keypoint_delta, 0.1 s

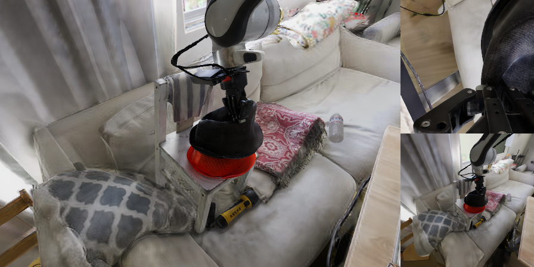R 90 441 497, 14 90 -41, -39 43 82, 9. Camera 842, -4 68 73, 100 6 0

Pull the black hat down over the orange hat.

R485550503489500499496493484
